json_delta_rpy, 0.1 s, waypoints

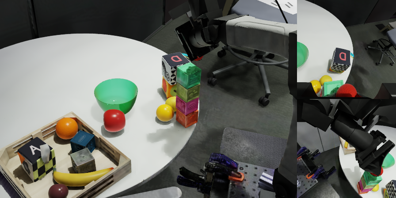R 309 -357 277, 41 -73 -54, -70 -63 33, 38. Camera 165 562 822, 24 -75 -62, -95 -30 0

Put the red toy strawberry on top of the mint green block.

{"arm": {"position": {"x": 15.7, "y": -2.6, "z": -5.5}, "rotation": {"roll": -1.1, "pitch": -0.7, "yaw": 0.9}, "grip": 0.37}}
